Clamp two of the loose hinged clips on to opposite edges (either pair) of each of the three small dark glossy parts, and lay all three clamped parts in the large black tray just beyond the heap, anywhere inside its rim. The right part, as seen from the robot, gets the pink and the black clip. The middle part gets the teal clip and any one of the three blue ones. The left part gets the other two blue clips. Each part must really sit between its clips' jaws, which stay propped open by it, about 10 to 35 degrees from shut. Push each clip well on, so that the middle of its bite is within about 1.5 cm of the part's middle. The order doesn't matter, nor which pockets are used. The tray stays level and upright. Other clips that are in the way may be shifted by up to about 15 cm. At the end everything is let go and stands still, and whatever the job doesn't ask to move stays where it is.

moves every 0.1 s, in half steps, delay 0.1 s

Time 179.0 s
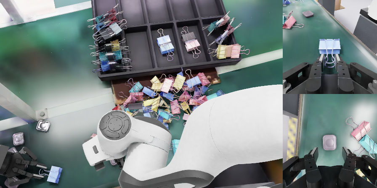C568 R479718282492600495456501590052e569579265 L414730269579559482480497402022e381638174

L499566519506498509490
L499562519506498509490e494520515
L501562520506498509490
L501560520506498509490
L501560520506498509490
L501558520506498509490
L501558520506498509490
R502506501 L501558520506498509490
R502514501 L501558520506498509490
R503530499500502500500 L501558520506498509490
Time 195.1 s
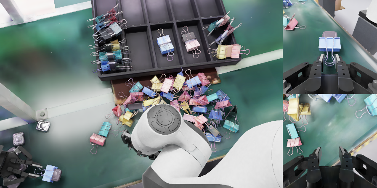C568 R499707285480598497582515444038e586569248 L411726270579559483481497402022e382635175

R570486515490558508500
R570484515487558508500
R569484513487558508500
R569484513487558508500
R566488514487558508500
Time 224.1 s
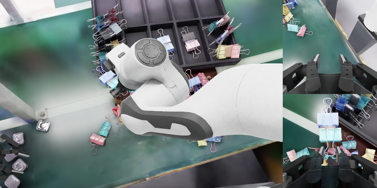C568 R486697338476596516573507568025e573577262 L410699273562577487483497401040e390616167

R534502582493526493490
R535502583493526493490
R534502582493526493490
R534502584493526493490
R536502586493526493490
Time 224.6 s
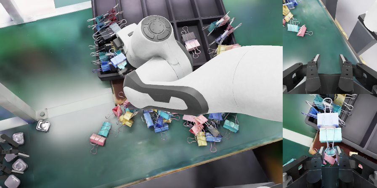C568 R493697354481597518582506557025e571579268 L410699273562577487483497401040e390616167

R536504586495526494490
R534514584495526494490
R531522578495526494490
R528528568495526494490
R515522545495520494490
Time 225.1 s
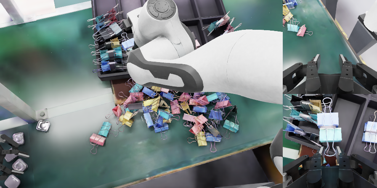C568 R500699370486597520589504546025e568583273 L410699273562577487483497401040e390616167

R509524533495518497490
R506522523495516497490
R507522522495514497490
R510520521495514497490
R509518518495512497490
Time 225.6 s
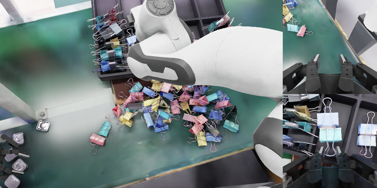C568 R501703375488597520592503540025e566587277 L410699273562577487483497401040e390616167

R507510515495510497490
R503510509496510499490
R503512507496510499490
R504514505496510499490
R504516505496510499490
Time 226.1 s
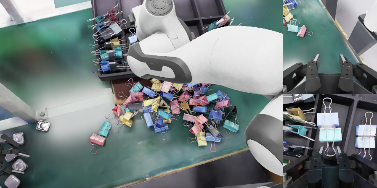C568 R502706377490597521593502537025e564589279 L410699273563577487483497401040e390616167

R502512504496510499490
R502506504496508499490
R501502503497508501490
R501498503497508501490
R501498503497508501490
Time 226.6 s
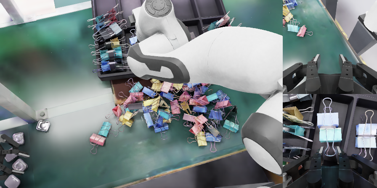C568 R503708378491597520593502536025e563590279 L410699273563577487483497401040e390616167

R502498501497506501490
hold
hold
hold
hold
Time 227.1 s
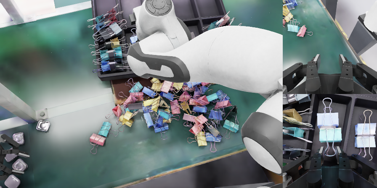C568 R503707378491598520594502533025e564590280 L410699273563577487483497401040e390616167

hold
hold
hold
R498506499
R500514500
R502528501503500499490
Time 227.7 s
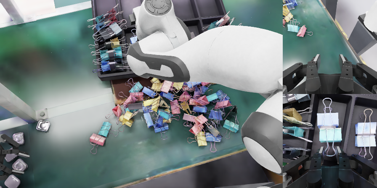C568 R503708378491598519594502533025e563591280 L410699273563577487483497401040e390616167

R503538502
R502548504506500502490
R501556506508500503490
R501550506508500503490
R503544502505500503490
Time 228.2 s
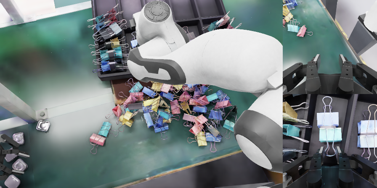C568 R503715378492598520594501533025e562593282 L410699273563577487483497401040e390616167

R502534501
R502524501
R502514501503500502514
R502508501503500502510
R502506501503500502510
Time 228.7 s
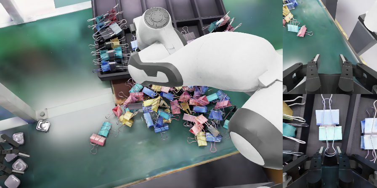C568 R503719378492598520594501533031e560596283 L410699273563577487483497401040e390616167

R502506501
R502504501
R502504501
R502502497
R503502495
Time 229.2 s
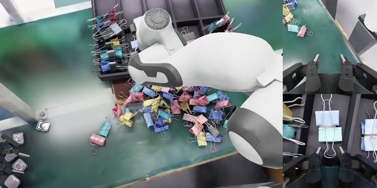C568 R503720379491597522594501533034e560596284 L410699273563577487483497401040e390616167

R503500495
R503498495
R503498495
R503498495
R503498495
R505486493
R506476492
R506446487
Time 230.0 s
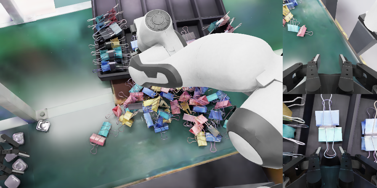C568 R503720378490597522594502533034e561595283 L410699273562577487483497401040e390616167

R507416486
R507390486
R509376484
R510392485
R512416486
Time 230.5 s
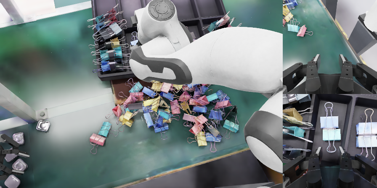C568 R503704377488597522594504533034e565589279 L410699273562577487483497401040e390616167

R512452489499500494500
R513478492500500493500
R513494495500502493500
R512498496500502493500
R508496498500502493500
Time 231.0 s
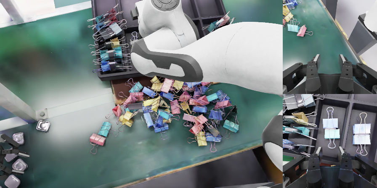C568 R504699376487597521594505534034e569585276 L410699273562577487483497401040e390616167

R507494500500502493500
R504492501
R502492501
R498494503
R498496503
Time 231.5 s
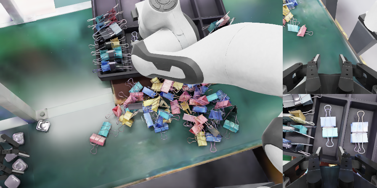C568 R505698375490597522594502533034e568584275 L410699273562577487483497401040e390616167

R497498505
R498500503
R498502503
R498504503
R498504503
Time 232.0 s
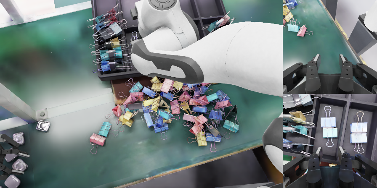C568 R504697376491597521594502533034e568584275 L410699273562577487483497401040e390616167

R498504503
R498504503
R498504503
R499504502
R499504502
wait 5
R506494502499504502500
R510490502496508502500
R527484504493518503506
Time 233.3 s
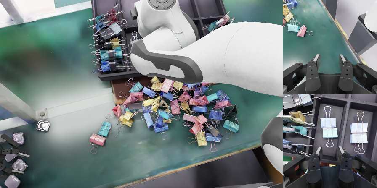C568 R505698376491597521595502532034e568585276 L410699273562577487483497401040e390616167

R540476506489526505506
R559474507484536506500
R573474504481544506500
R581478503478550507500
R584482502478552507500
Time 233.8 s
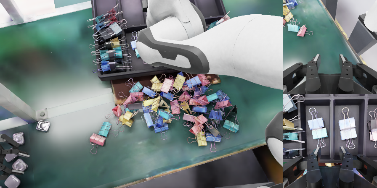C568 R515695380495599515599504510041e571584277 L410699273562577487483497401040e390616167

R582486501478552507500
R580490500478552507500
R580490500479552505500
R578492500481552504500
R578490500479552502500
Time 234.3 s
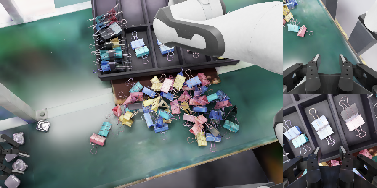C568 R533695382498600505597503476041e575583279 L410699273562577487483497401040e390616167

R575490501479552502500
R574492505480552501500
R573494507481554499500
R574498510482554497500
R572502511482554497500
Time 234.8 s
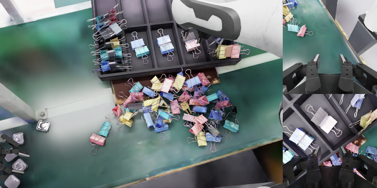C568 R549693384501600493584496445041e578583282 L410699273562577487483497401040e390616167

R571504513483552496500
R570504515482552495500
R570504515483552493500
R569502516483552493500
R568502518484552491500
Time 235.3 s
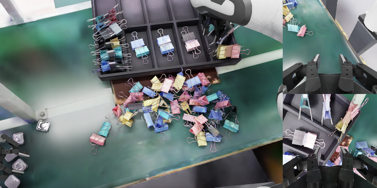C568 R566693386504598483560484422041e580586287 L410699273562577487483497401040e390616167

R568502518484550491500
R543502515489536495500
R536508515490534493500
R528512512490532493500
R526514511490532493500
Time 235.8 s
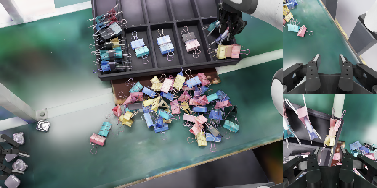C568 R579694388506596474537474411041e581590292 L410699273562577487483497401040e390616167

R516512509494522498500
R513514509496520499500
R510514507494518501500
R507512505494518501500
R505512506494516501500
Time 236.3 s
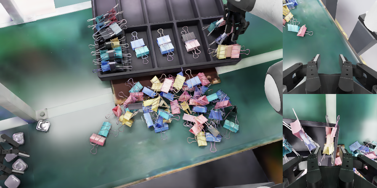C568 R584696389507595470524469408041e581594296 L410699273562577487483497401040e390616167

R504512508496514502500
R503512507496512502500
R501514506497512501500
R499512504496512502500
R495508504498508503500
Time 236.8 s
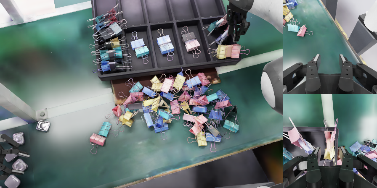C568 R586699390508594467516466407041e581596298 L410699273562577487483497401040e390616167

R492504504499506504500
R491502503498504506500
R489500502500502507500
R489500502500502507500
R493500503
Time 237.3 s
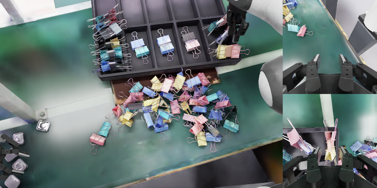C568 R586699390507594467514466407041e581597299 L410699273562577487483497401040e390616167

hold
hold
hold
hold
hold
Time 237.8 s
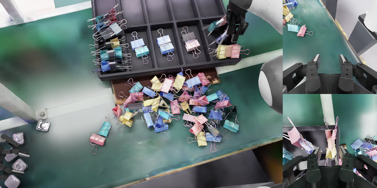C568 R585699390505594467514466407041e581597299 L410699273562577487483497401040e390616167

hold
hold
R502504497
R502510494
R502524490
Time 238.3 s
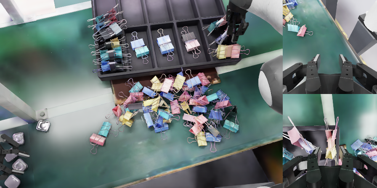C568 R585700390505594467515466407041e580597299 L410699273562577487483497401040e390616167

R501536484
R504544481
R503544482
R500540483
R496530485
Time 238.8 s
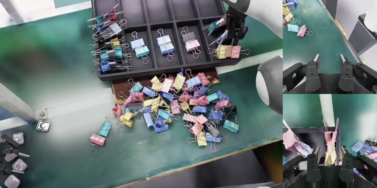C568 R587705388506593465514465408041e580599300 L410699273562577487483497401040e390616167

R495526487
R494524488
R494524488
R494520488
R492520490
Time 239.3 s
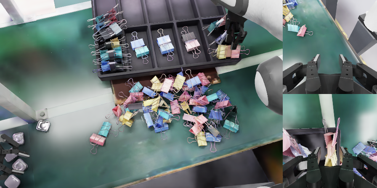C568 R587709387506593465514465408041e580599300 L410699273562577487483497401040e390616167

R492518490
R491514492
R493512493
R493510493
R493508493
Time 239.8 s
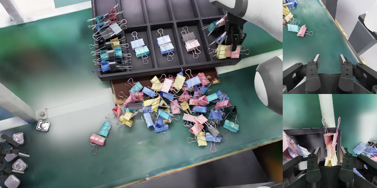C568 R587710386506594465514465407041e579599300 L410699273562577487483497401040e390616167

R493506493
R494500491
R496496492
R498492496
R499490497
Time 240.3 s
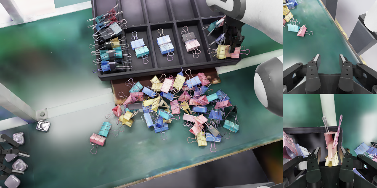C568 R586712386506594467515466407041e579598299 L410699273562577487483497401040e390616167

R501494498
hold
hold
R502504501
R502504501
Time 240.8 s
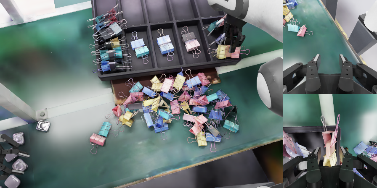C568 R586711385505594467515466407041e580597298 L410699273562577487483497401040e390616167

R502502504
R502502504
R502502504
R502502504
R502502504
R502502504
R502502504
R502502504
R502502504
R502500504
R502500504
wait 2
R499500502498500499460
R500500500498500499460
R498500499498500499463
R499498497500500500472
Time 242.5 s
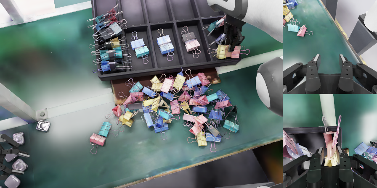C568 R586711386506594467515467407020e580598299 L410699273562577487483497401040e390616167

R499498497499500502480
R504500498499500502485
R504500498499500502485
R502500497499498502485
hold
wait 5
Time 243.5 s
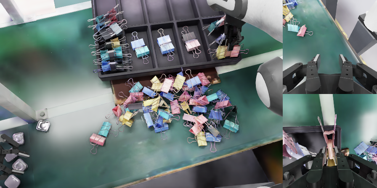C568 R586711386506594467514466407015e580598299 L410699273562577487483497401040e390616167

R501496498
R501492498
R501482498
R501472498
R498466499509498501490
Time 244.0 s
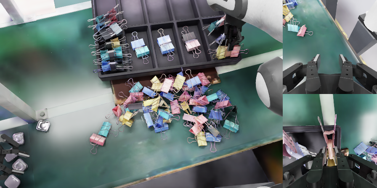C568 R586711385506594466515466407015e580597298 L410699273562577487483497401040e390616167

R496462499517494504490
R492466497530488509490
R488472489539482510490
R485476480545480509490
R481480472545480509490
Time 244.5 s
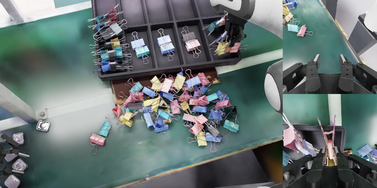C568 R586708389503598482524481405015e581592294 L410699273562577487483497401040e390616167

R481482467539482507490
R484482467530486506490
R488482472519492504490
R490484479512496504490
R493484485508498503490
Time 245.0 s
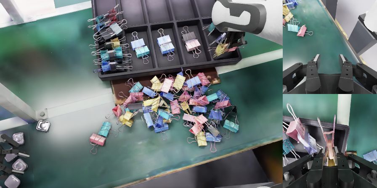C568 R584707386501600497532497405015e584584285 L410699273562577487483497401040e390616167

R492486490508500503490
R493488493506500502490
R491490492
R493492493
R498494496
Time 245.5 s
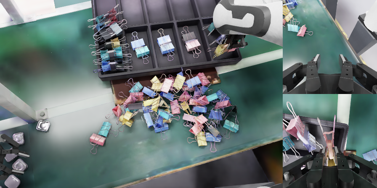C568 R583705385500600500533500406015e585582283 L410699273562577487483497401040e390616167

hold
R503500502
R503502502
R501502503
R501502503
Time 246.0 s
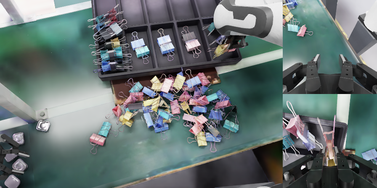C568 R583705384500600500533500406015e585581282 L410699273562577487483497401040e390616167

R499502504
R499502504
R499502504
R499502504
R499502504
R499502504
R499502504
R499502504
R499502504
R498502503
hold
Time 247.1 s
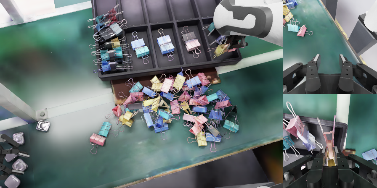C568 R583705385500600500532500405015e585581283 L410699273562577487483497401040e390616167

hold
hold
hold
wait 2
R499502497503504499490
R499502497504508498490
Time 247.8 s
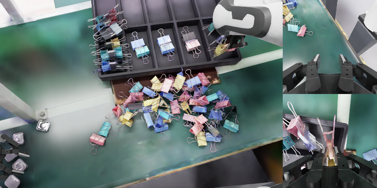C568 R583705385500600500532500405015e584582283 L410699273562577487483497401040e390616167

R501506496508512496490
R500510493510514492490
R502516490512514494490
R505520486512514494490
R508522488508510496490
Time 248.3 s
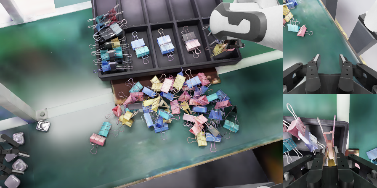C568 R582706385504600505524504403015e583582282 L410699273562577487483497401040e390616167

R510522490505506496490
R512516494
R512516494
R512520494
R512522494
R510524492
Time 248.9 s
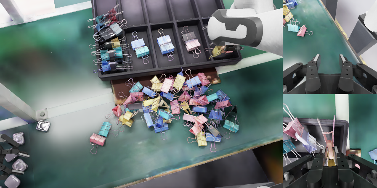C568 R582708385505600506522505403015e582582282 L410699273562577487483497401040e390616167

R510524492
R510524492
R510524492
R510524492
R509522494
R509522494
R509522494
R509522494
R510520492
R512518494
R513514495
R517508497
R518506498
R519506496
R518510498
R517514497
R514516497
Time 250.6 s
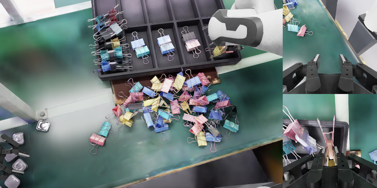C568 R583708385505600506522505403015e582582282 L410699273562577487483497401040e390616167

R511518498
R511516498
R508512498
R508508498
R507506497
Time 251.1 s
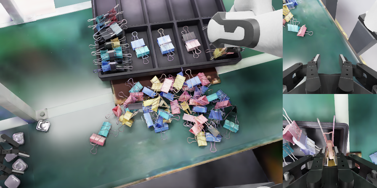C568 R583710385506600506522505403015e581583283 L410699273562577487483497401040e390616167

R507506497
R507506497
R507506497
R505504496
R502502497
hold
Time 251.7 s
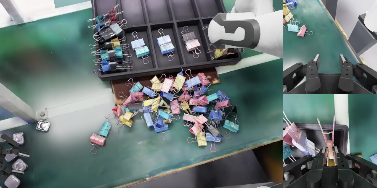C568 R585711385507600507521505402015e582583283 L410699273562577487483497401040e390616167

R497498498
R495498497
R495498497
R495498497
R495498497
